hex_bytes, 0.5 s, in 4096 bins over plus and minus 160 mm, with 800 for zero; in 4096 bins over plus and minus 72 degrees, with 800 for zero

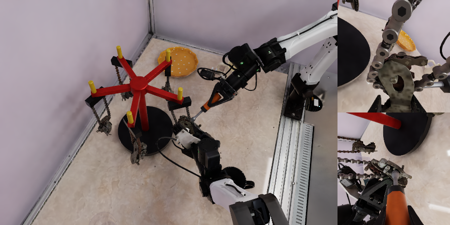R 154 711 507, -68 60 -42, 37 77 52, 24. L 81 768 438, -23 27 93, 70 -62 35, 35. Camera 885, 0 83 55, 100 0 0

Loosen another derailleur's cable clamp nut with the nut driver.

8008008007F0804216FFF7FD7FC80A800800800FF1
